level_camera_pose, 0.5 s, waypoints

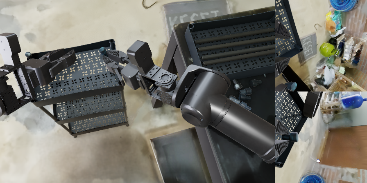R -87 699 371, -72 39 57, 63 3 77, 10. L -213 698 383, 48 49 72, 87 -39 -31, 38. Camera 1467, 0 94 35, 100 0 0
R478675343428539557563503577010 L447675346548549572587461469038

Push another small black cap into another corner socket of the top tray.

R465684349427529562565499576000 L455671345552547571584459465038
